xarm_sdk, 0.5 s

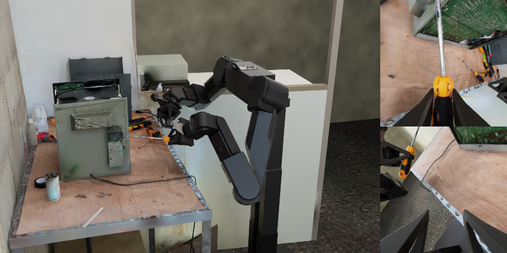R 424 -139 120, 31 83 -45, 58 -55 -60, 45. L 468 106 136, 56 -61 -56, -15 -74 66, 25. Base. Camera 844 1684 783, -26 -90 -34, -96 28 0
right.set_servo_cartesian([424.0, -139.3, 120.0, -127.0, -41.0, 5.6])
right.set_gripper_position(386)
left.set_servo_cartesian([468.4, 105.6, 136.0, 130.5, -30.4, 19.3])
left.set_gripper_position(214)
base.move(0.0, 0.0, 0.0)

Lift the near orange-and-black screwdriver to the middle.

right.set_servo_cartesian([433.4, -170.0, 113.9, -143.6, -40.2, 20.2])
right.set_gripper_position(415)
left.set_servo_cartesian([486.8, 170.8, 117.4, 143.3, -29.2, 12.7])
left.set_gripper_position(0)
